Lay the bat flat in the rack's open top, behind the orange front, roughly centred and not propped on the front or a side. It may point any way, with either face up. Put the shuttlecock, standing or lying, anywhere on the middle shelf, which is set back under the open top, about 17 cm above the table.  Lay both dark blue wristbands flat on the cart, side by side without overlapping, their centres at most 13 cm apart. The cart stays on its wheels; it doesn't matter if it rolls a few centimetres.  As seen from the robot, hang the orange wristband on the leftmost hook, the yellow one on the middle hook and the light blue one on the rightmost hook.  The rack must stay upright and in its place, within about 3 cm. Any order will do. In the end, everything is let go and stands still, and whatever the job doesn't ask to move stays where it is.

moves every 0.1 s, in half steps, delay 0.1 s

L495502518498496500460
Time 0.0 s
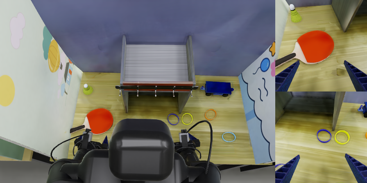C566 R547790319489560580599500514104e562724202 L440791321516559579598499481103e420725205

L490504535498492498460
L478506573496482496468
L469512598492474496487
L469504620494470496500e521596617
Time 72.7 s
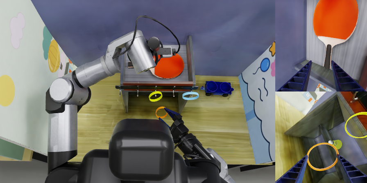C566 R521760340437515576531415543067e596725230 L505706385515587548506547412046e442666326

R388426498530482500490
R388426498528486498490
R388426496526488499490
R388426496524490501490
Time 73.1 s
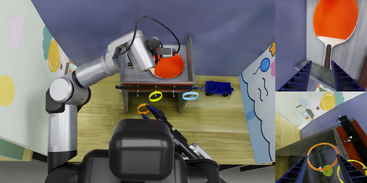C566 R501747339429502570525408529067e591733236 L505706385515587548506547412046e442666326

R398434498520494501490
R408440497518496501490
R434458496512498501490e464528534
R458472496508498502490e484514531
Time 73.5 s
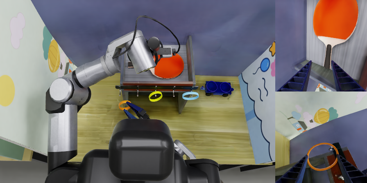C566 R479733339426492566524404515067e577745241 L505706385515587548506547412046e442666326

R478488497
R490498499
hold
hold
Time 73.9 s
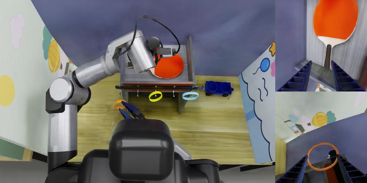C566 R475731339425489566524404512067e575747245 L505706385515587548506547412046e442666326

hold
R499500514
R498498528
R501498548
R501500558498498500490e510500570
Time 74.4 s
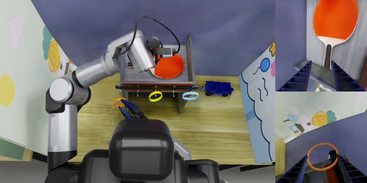C566 R475730342425489565525404513067e575747249 L505706385515587548506547412046e442666326

R503510548e507500552
R502522532
R501522516
R502516508
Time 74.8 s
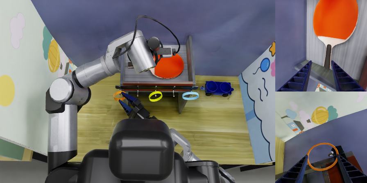C566 R475733350424490565524404514067e576747257 L505706385515587548506547412046e442666326

R500508502
R502504502
hold
hold
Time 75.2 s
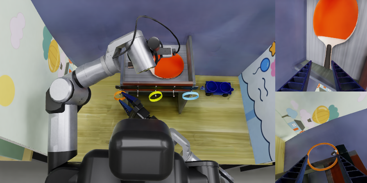C566 R475734351424490565524404514067e575748257 L505706385515587548506547412046e442666326

R502500500500502498527
R502500498500502498527
R500500498502500500522
R500500498502500500505
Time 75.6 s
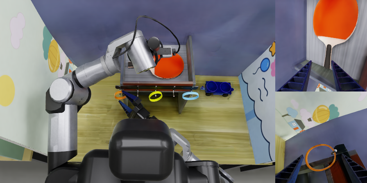C566 R475734351425490565524404513090e575748256 L505706385515587548506547412047e442666326

R509504487
R517502475
R533506454504490500500
R547510441506482498500
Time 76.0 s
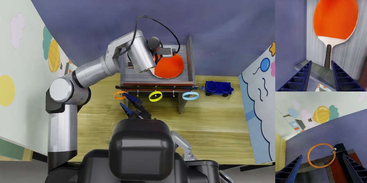C566 R477735347424490564524404513092e577747253 L505706385515587548506547412047e442666326

R527518446502492498500
R495512450498504502500
R482506461496510504500
R484502473496512502500
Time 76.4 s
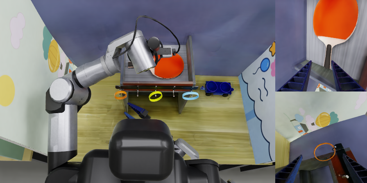C566 R481738337422490562523403512092e582743244 L505706385515587548506547412047e442666326

R491498486496506500500
R496498494
hold
hold
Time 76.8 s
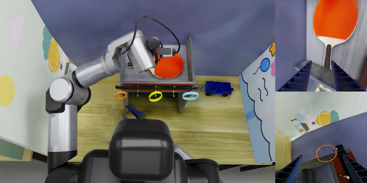C566 R479738335425491565523404514092e578744238 L505706385515587548506547412047e442666326

hold
hold
hold
hold
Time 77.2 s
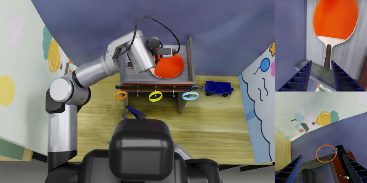C566 R479738335425491565523404514092e578744238 L505706385515587548506547412047e442666326

hold
hold
hold
hold
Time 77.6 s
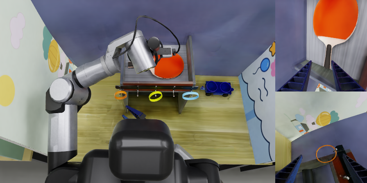C566 R479738335425491565524404514092e578744238 L505706385515587548506547412047e442666326

hold
hold
hold
hold
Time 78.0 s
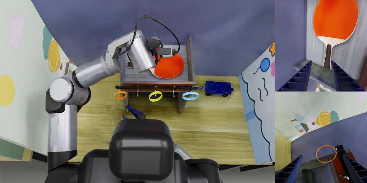C566 R479738335425491565524404514092e578744238 L505706385515587548506547412047e442666326

done
